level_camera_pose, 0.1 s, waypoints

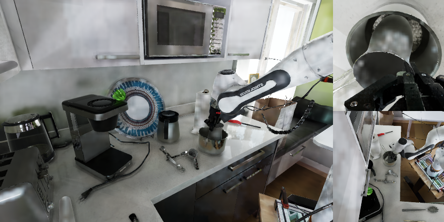R 257 416 813, -1 95 30, -84 15 -52, 5. Camera 562, 0 36 93, 100 -1 0
R564604453499595530416515448005

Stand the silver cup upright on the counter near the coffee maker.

R564598453499595531416516448000
